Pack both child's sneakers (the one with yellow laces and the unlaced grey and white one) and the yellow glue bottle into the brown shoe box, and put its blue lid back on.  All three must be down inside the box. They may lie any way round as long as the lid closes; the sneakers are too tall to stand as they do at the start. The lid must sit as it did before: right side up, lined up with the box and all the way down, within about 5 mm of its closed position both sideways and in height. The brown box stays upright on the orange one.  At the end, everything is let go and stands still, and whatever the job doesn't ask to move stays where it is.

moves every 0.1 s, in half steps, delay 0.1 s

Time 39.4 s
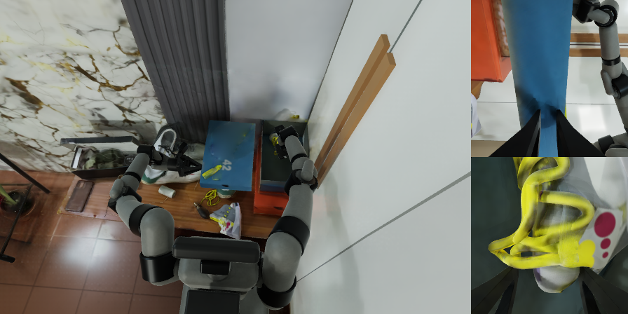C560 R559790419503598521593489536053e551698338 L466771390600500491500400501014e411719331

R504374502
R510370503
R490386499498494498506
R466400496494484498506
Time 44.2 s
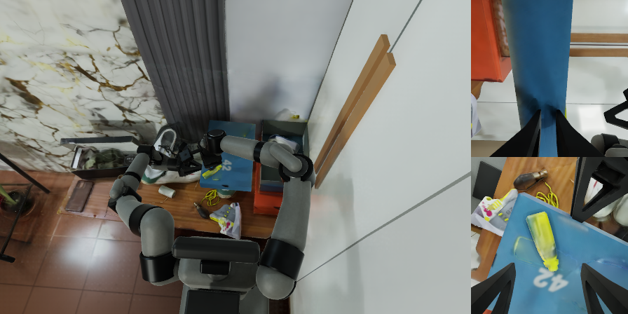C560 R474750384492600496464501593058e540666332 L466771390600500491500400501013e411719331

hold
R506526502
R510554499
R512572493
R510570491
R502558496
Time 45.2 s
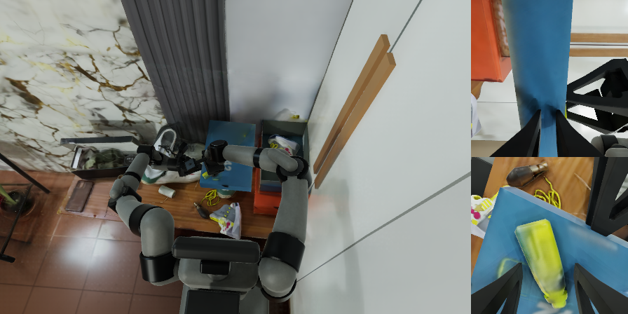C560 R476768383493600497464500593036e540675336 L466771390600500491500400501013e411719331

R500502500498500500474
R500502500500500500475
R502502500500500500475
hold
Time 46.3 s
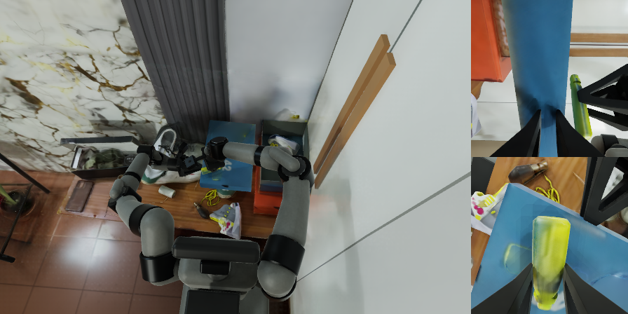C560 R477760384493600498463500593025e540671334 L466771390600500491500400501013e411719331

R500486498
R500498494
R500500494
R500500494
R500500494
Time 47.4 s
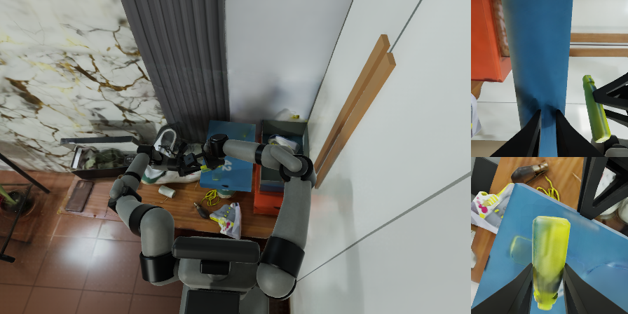C560 R477757384493600497464500593025e541668333 L466771390600500491500400501013e411719331

R556492563500528498490
R543496544500520498490
R536496538500520500490
R541494546500524500490
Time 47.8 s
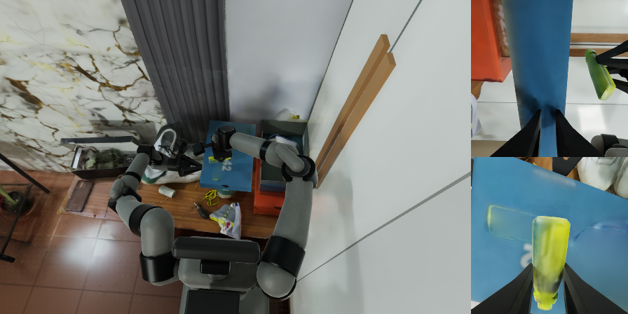C560 R485755392493600498477501597025e542669333 L466771390600500491500400501013e411719331

R554492561500528500490
R538496540500518498490
R536498534500518498490 L472500494500494500490
R542498538500522498490 L443500489500486500490
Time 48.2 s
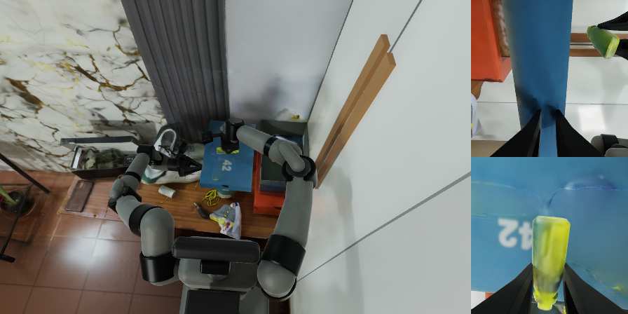C560 R493754401492600498492501600025e543670334 L465770390600500491500400500013e410719330

R555496551502528498490 L421504485500480500490
R540498534502520498490 L443512485498486502490
R535502524502518498490 L449508485498488500490
R537504522500520500490 L445498487500486498490
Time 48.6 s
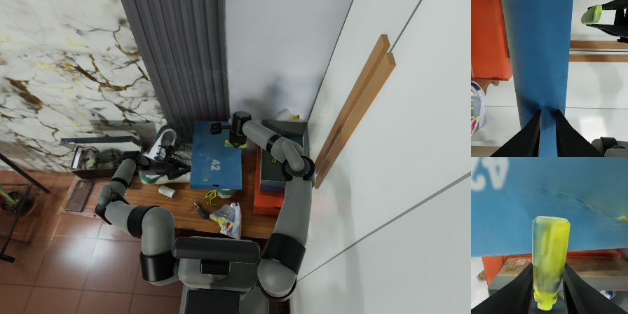C560 R501753408493600500507501600025e542671335 L453771388600501501501400501013e402717324

R554504527500528500490 L425498484500482498490
R539504518502520498490 L443506487498486502490
R539506510502518498490 L449506485498488500490
R545510507502524500490 L447498487502486498490
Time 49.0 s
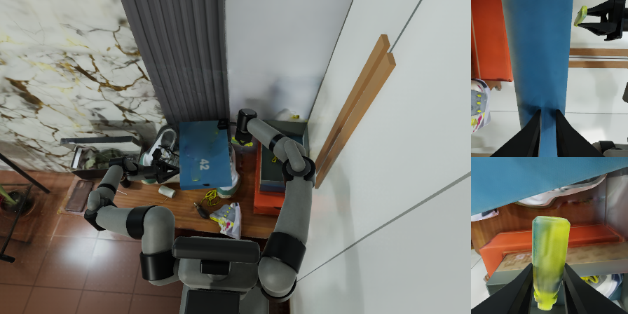C560 R508753411493600500520501598025e543673335 L442771386599501511501400501013e397715318

R555512509500528500490 L427500484500482498490
R543510507500520498490 L445502487498486500490e478500471
R540508506502520498490 L451500489500486498490e480502471
R544508503502524500490 L445500483500486496490
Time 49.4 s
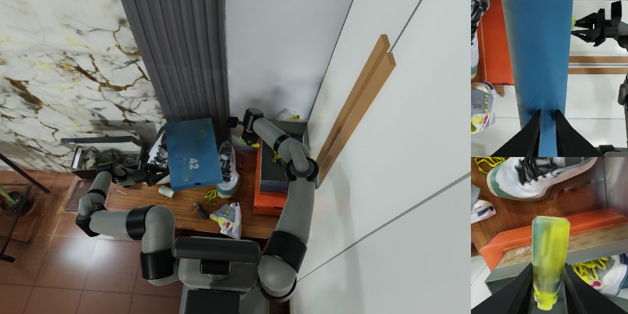C560 R516755412493600501536501593025e546674335 L430769384598500521500400499013e392713313

R556512503502528500490 L426508476498482498490
R542510503500518498490 L445502487498486500490
R538510504500518498490 L445498491500486500490
R544510503502524498490 L437496490500484498490
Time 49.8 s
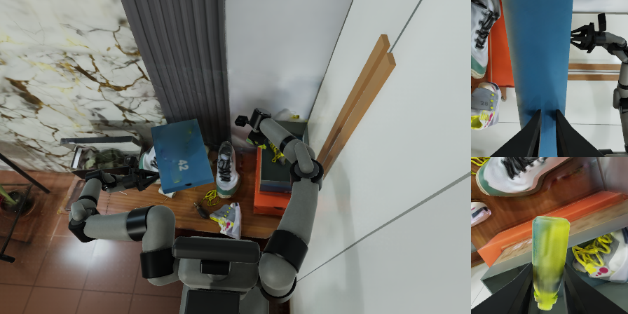C560 R524756412493600502548501588025e549675334 L420771381596501529501400501013e390712309

R554514503502528498490 L421498485500480498490
R546510501500520498490 L443504485498486500490
R552510503500524498490 L478502495500494498490
R564512504500534500490 L498496502e495512488
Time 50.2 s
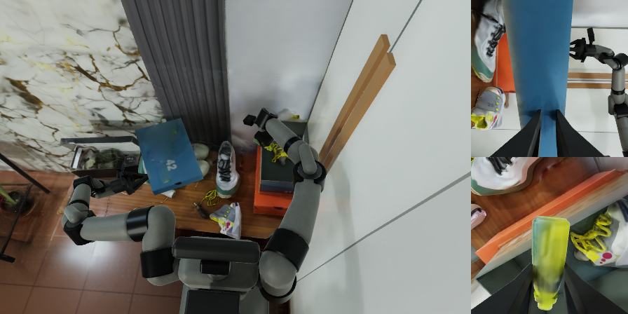C560 R531758412494600504560501580025e551677334 L409771379593502538501400501013e388710307

R554514503500526498490 Le495514488
R560516498500526496490 L506508492
R554514501500526498490 L499512490
R552512501500526500490
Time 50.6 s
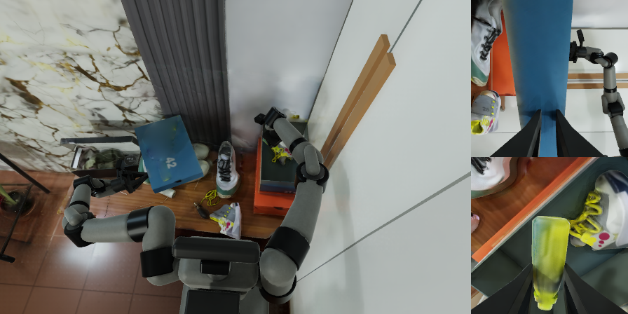C560 R540760413494600505573501568025e553679334 L409770379592498538499400499013e388712306

R542510499500518498490
R532508498500514498490
R528506500500514498490
R530508500500514498490
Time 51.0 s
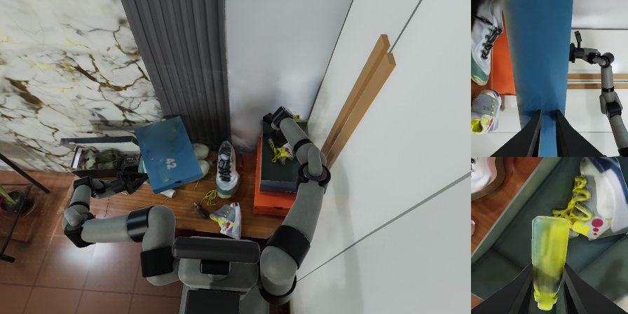C560 R547761413494600505581501559025e554680334 L409770379592498538499400500013e388712305

R528508500500512496490 Le495508490
R520508499500510498490 Le495510488
R520504499500510498490 L504504496
R518504499500510498490 L504508494
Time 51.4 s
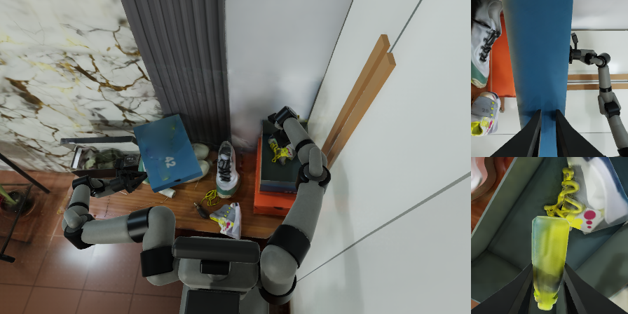C560 R551762413495600506585501553025e554681335 L409769380592498539499400499013e388713305

R522506501500510498490
R518506499500508498490
R514506497
R508502500
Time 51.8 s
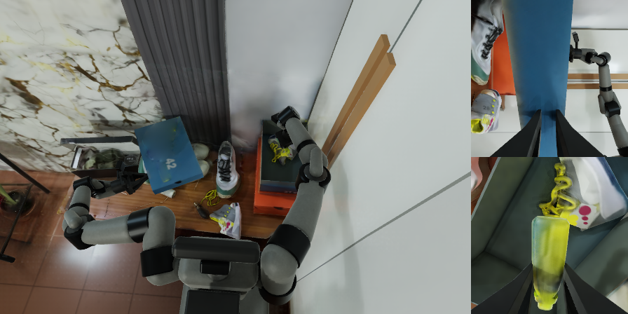C560 R553763413496600506587501549025e554682335 L409770379592499538499400500013e388714304

R506500500
R506502500
R506502500
R506502500
R506500500
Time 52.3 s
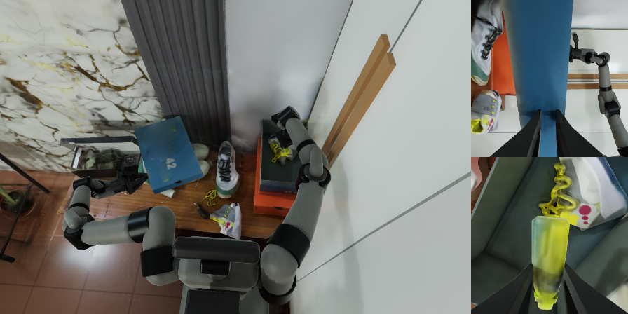C560 R554763413496600506587501549025e554682335 L409770379592499539499400499013e388714304

hold
hold
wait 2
R497526484496510498490
R494552470492520496490
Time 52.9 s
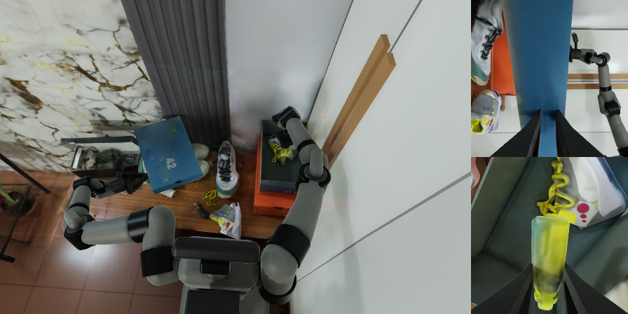C560 R555763413497600506588500547025e554683335 L409770379592499539499400499013e388714304

R486574459488522499490
R484550471492512500490
R489548483496506500490
R493554488498506498490
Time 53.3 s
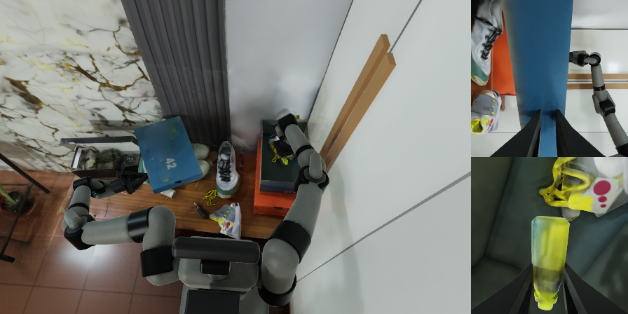C560 R554774407500600501593500536025e555689336 L409770379592499539499400499013e388714304

R489568483496506500490
R487580483
R490572493
R492560498
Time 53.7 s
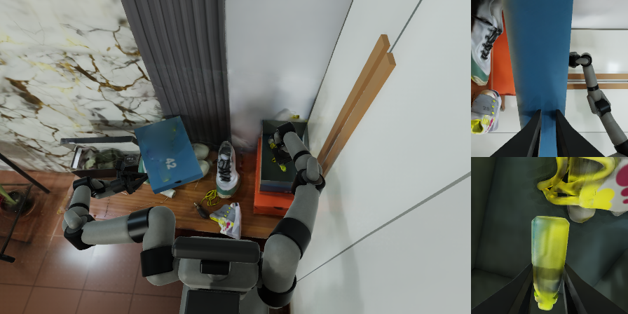C560 R553787403500600498595500532025e554696337 L409770379592499539499400499013e388714304

R496536500
R492530502
R494530504
R492528504
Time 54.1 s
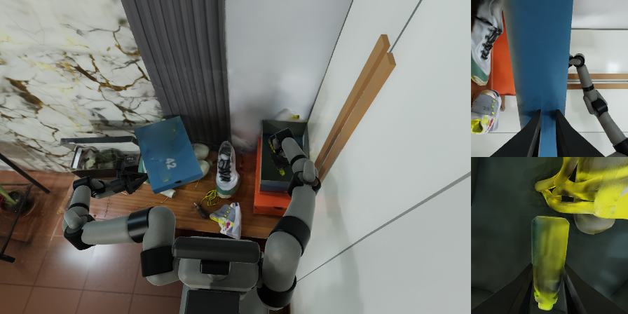C560 R554795403501600499595499532025e552700338 L409770379592499539499400499013e388714304

R490528501
R492518502
R492514504
R492514506
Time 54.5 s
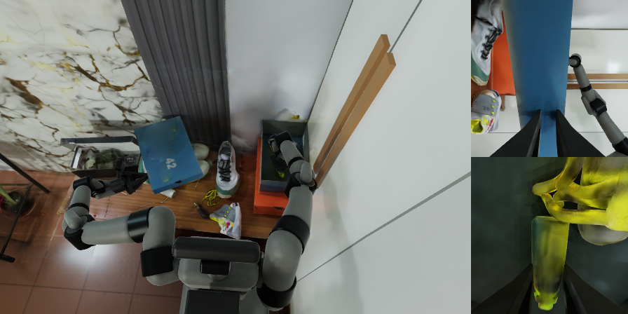C560 R553799402501600498595499532025e550703338 L409770379592499539499400499013e388714304

R492516504
R492516502
R492514504
R494508504
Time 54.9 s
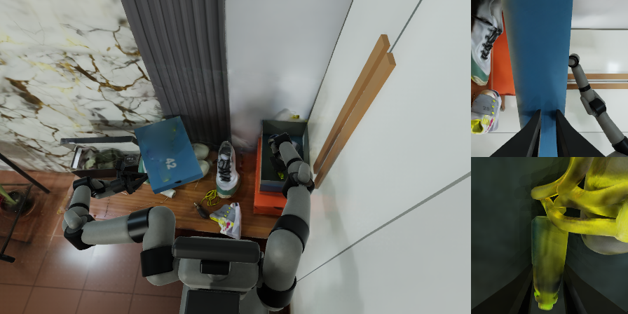C560 R553802403501600499595499532025e549704339 L409770379592499539499400499013e388714304

R492502504
R492500504
R492500504
R494500504
R492500504
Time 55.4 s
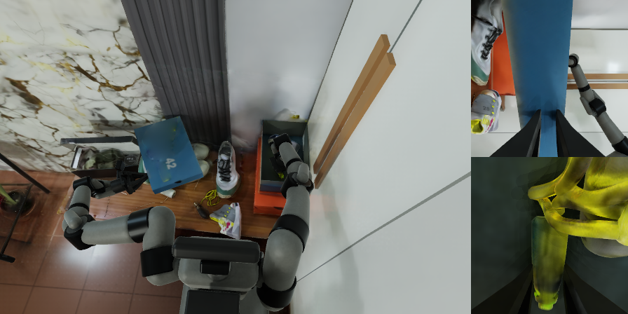C560 R554803403501600499595499532025e548705339 L409770379592499539499400499013e388714304

R494500504
R496500502
R496500500
hold
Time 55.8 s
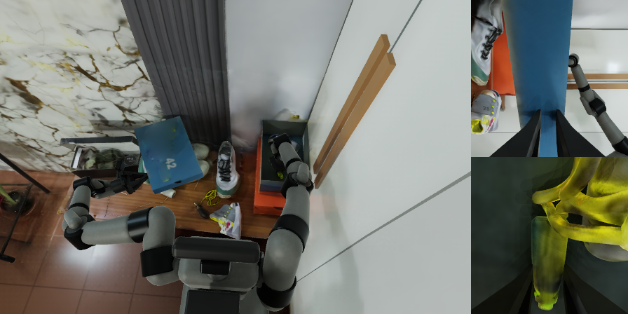C560 R552803403500600499594500533025e548705339 L409770379592499539499400499013e388714304

hold
hold
R500500500500502500523
R500500500500502500523
R502500500500500500521
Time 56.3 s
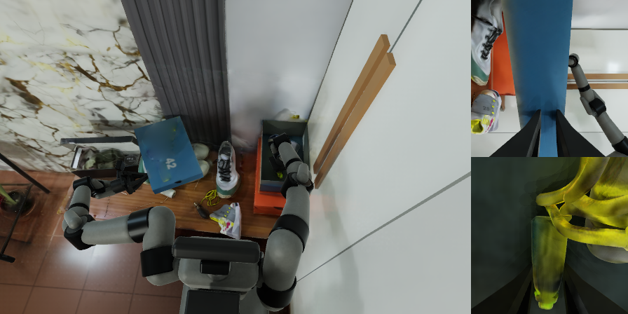C560 R552803403500600499595500533034e548705339 L409770379592499539499400499013e388714304

R502500500500500500505
hold
hold
hold
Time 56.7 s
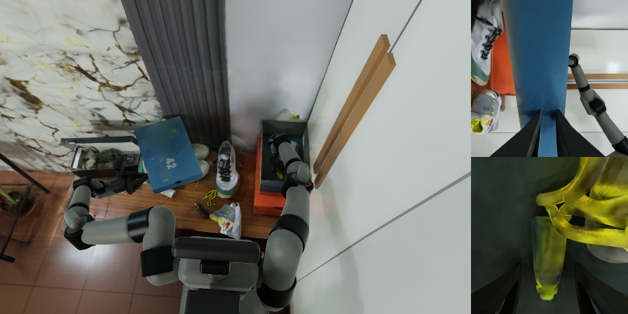C560 R552803403500600499595500533047e549704339 L409770379592499539499400499013e388714304

R502456500
R502412500
R504386494498498494500
R505388486496496492500
R486432459485492491500
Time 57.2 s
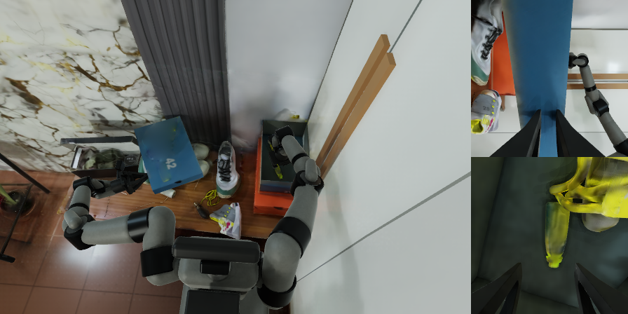C560 R550787402499600498594501533047e554697337 L409770379592499539499400499013e388714304

R474468441479488491500
R477490445482490493500
R477492453486492493500
R484490459490492493500e488476499
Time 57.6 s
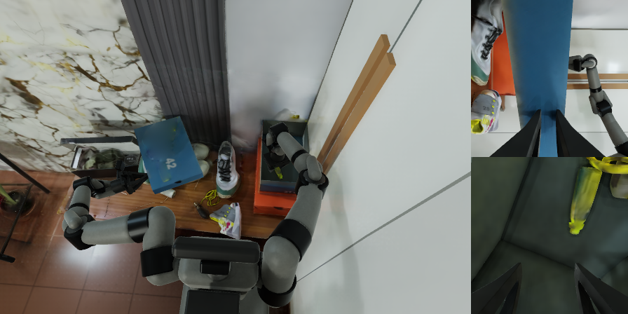C560 R545781393504599487592501539047e556692336 L409770379592499539499400499013e388714304

R480494459490492495500e482472499
R487490485496496496500
R484488495
R487494487
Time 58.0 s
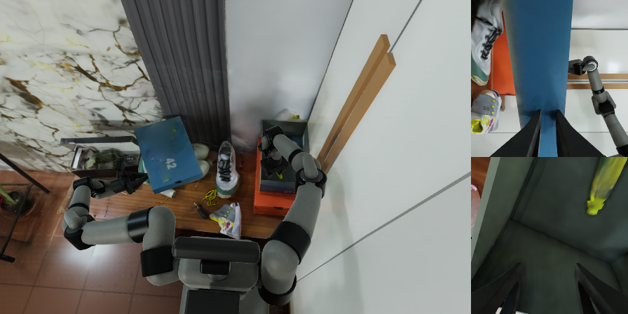C560 R542781385508598481591501543047e554689335 L409770379592499539499400499013e388714304

R489498489
R497500490e488478499
R497498490e484474497
R492492494
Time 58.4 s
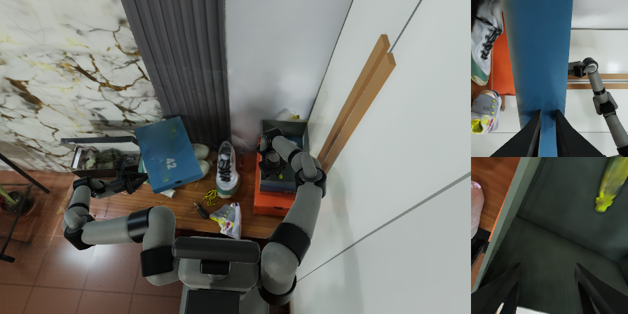C560 R541781383509598480590500543047e554687335 L409770379592499539499400499013e388714304

R486494493
R487496491
R489500487e486480499
R493500490e482480499
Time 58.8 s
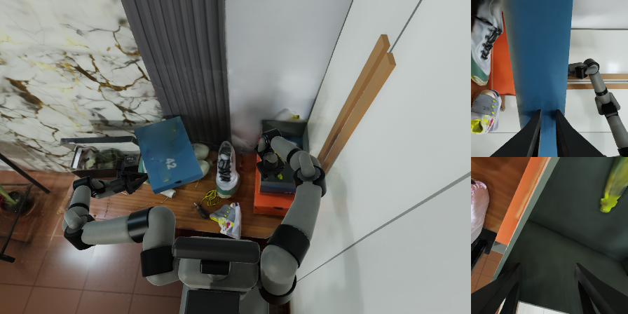C560 R539780381509598482591500542047e553684334 L409770379592499539499400499013e388714304

R494496496
R494498498
hold
hold
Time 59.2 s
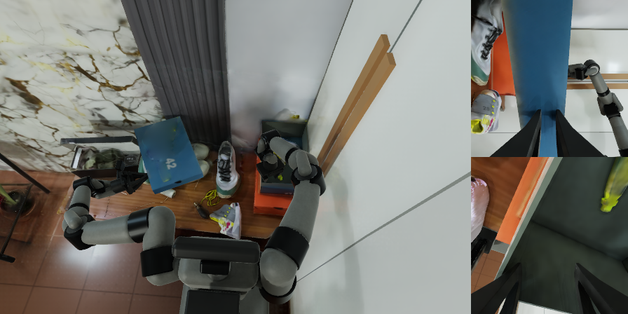C560 R538780381509598481590500543047e551682334 L409770379592499539499400499013e388714304

hold
R494500498
R488500497
R488500497
R486500495
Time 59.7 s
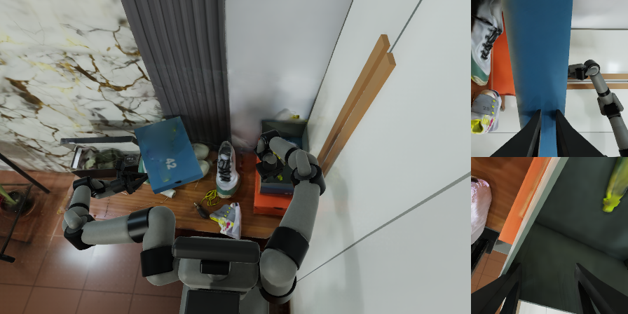C560 R537780380508598481591501542047e551681334 L409770379592499539499400499013e388714304

R484502493e478488501
R484502493e476486501
R484498497
R490502499
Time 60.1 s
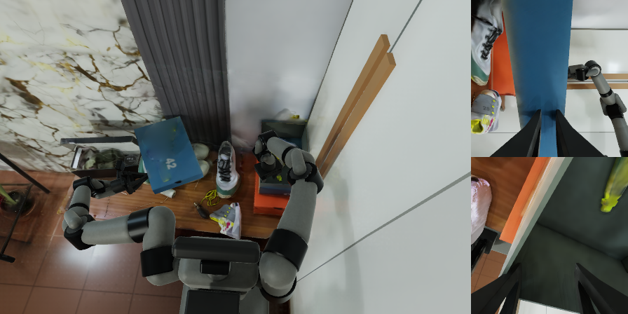C560 R536779380510598482590499543047e548679334 L409770379592499539499400499013e388714304

R496502498
R496502498
R496502498
R496502498
R496502498
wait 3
R504474504
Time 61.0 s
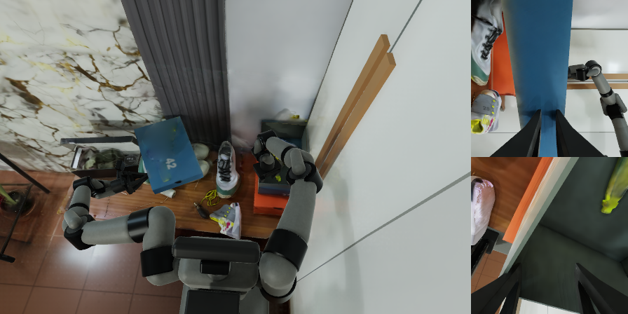C560 R535779380509598482590500543047e548679334 L409770379592499539499400499013e388714304

R509446510
R503408514500494498540
R493386518504488498540
R472414530506476502527
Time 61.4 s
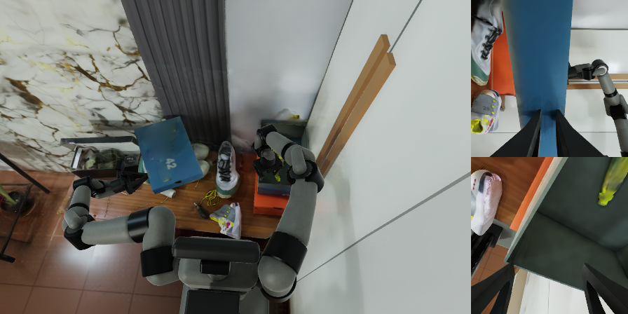C560 R534769380507598480589503545070e547674333 L409770379592499539499400499013e388714304

R464454536506466502508e470470496
R462486532504460502500e462484502
R452492535506458504500
R448498527508460504500
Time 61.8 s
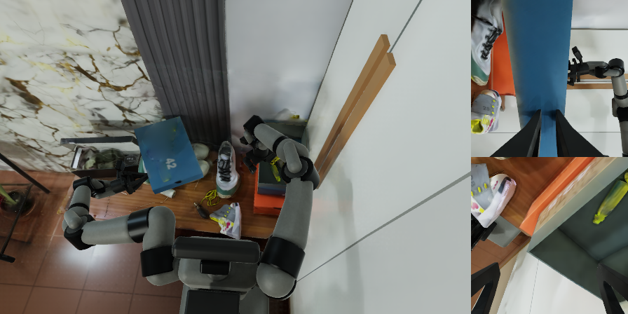C560 R524761387507599485574505567087e542669332 L409770379592499539499400499013e388714304

R443508515508460504500
R442524495506462504500
R449534483506466502500
R463532484506474500500
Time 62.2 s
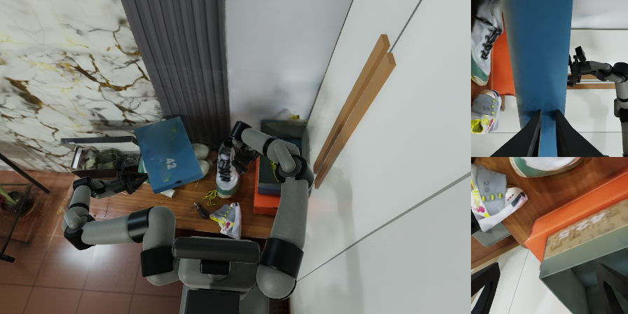C560 R512765387505599489557506582087e539669333 L409770379592499539499400499013e388714304

R467536480506478500500
R468542474506478500500
R462548466504478502500
R475532479502486502500
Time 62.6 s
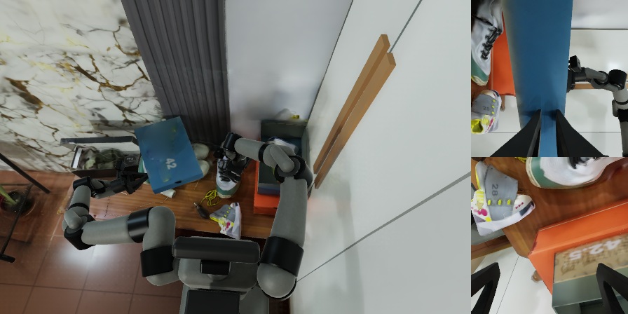C560 R504772382505600493543504590087e538671334 L409770379592499539499400499013e388714304

R475530479502486500500
R470536476506484500500
R460548464504480502500
R472534474502486502500
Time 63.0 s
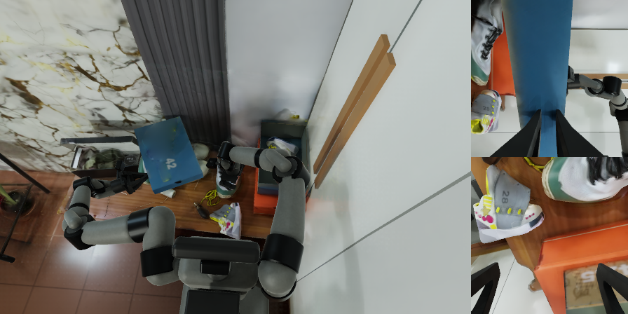C560 R497780376504600494534504594087e537675335 L409770379592499539499400499013e388714304

R477530479504486500500
R469536478506482502500
R458548466506478502500
R470534476504486502500
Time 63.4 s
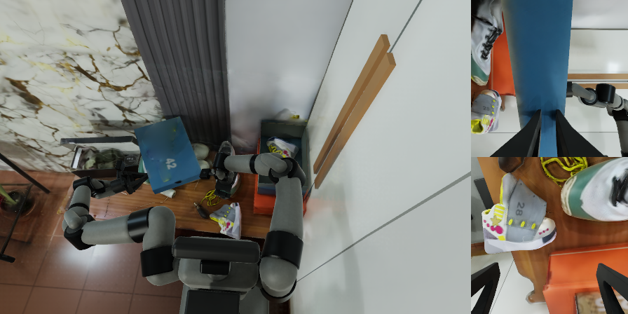C560 R491787369503600495524504597087e535679337 L409770379592499539499400499013e388714304

R473532480504486502500
R469536480506482502500
R464544470506480502500
R471532480504486502500
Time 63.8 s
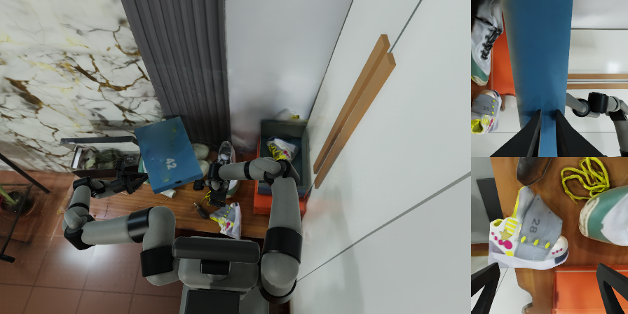C560 R484795363501600496513504599087e533685338 L409770379592499539499400499013e388714304

R477524487506488500500
R481524491506488500500
R483524491506490502500
R486518497506492502500
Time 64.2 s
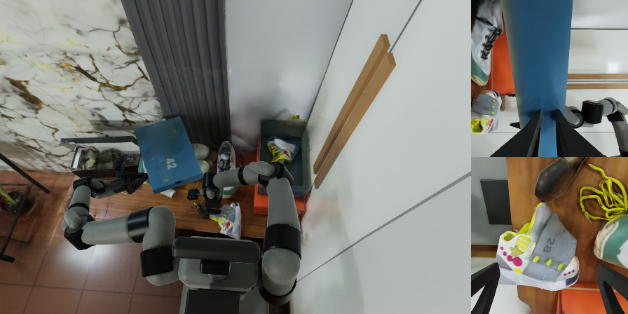C560 R478801357500600496505504600087e529690339 L409770379592499539499400499013e388714304

R490514503506494500500
R492510504506494500500
R494510506506494500500
R496510506506494500500
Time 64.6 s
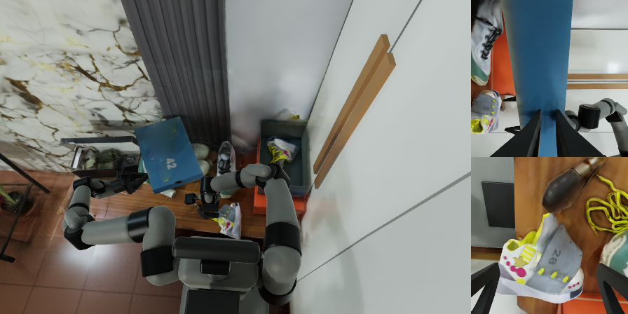C560 R476803355500600496501504600087e527692339 L409770379592499539499400499013e388714304

R494508504506496500500
R494508504506496500500
R498506508
R505502512
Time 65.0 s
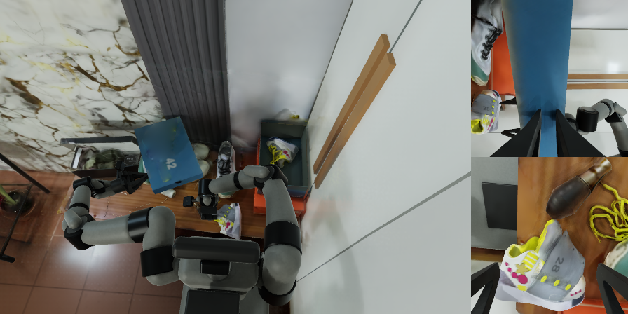C560 R474805353499600497498503600087e526694339 L409770379592499539499400499013e388714304

R507500516
R505500516
R505498516
R505498514
R505500510
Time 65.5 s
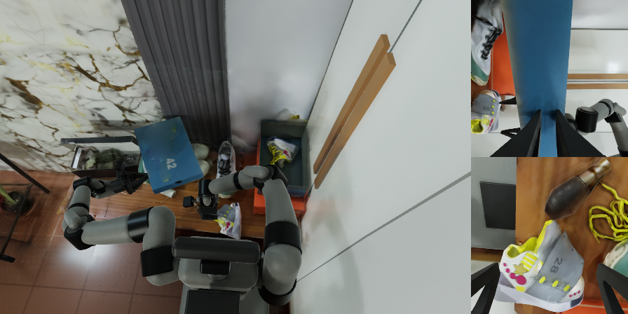C560 R474805354499600498498502600087e526694339 L409770379592499539499400499013e388714304

R504500506
R504500504
R502500504
hold
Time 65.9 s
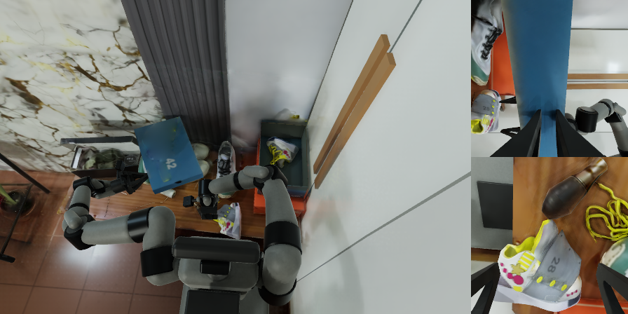C560 R474805355499600499498501600087e526695339 L409770379592499539499400499013e388714304

R504530502500504500500
R506560504500508500500
R504556498498506500500
R491554490
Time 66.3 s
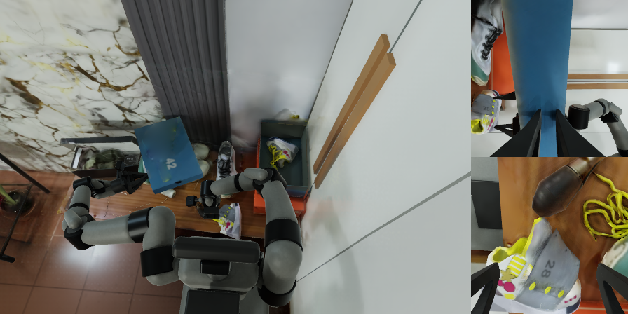C560 R477812357501600500502500600087e526700339 L409770379592499539499400499013e388714304

R490560495498500504500
R496548492
R495550484
R490560495
